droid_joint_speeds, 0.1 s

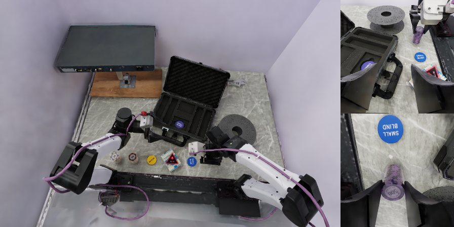R joints 41 67 40 -49 -15 -49, 136 -161 77, 0 35 -94, 100 4 1, 40. L joints -19 78 24 43 69 11, 225 65 166, 3 -100 -7, -100 -3 -1, 61. Camera -86 30 956, 46 1 -89, 6 -100 2

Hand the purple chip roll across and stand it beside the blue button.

[0.01, -0.03, 0.00, 0.00, 0.03, 0.02, 0.28, 0.02, 0.30, 0.72, -1.72, -0.54, 1.38, 0.29]
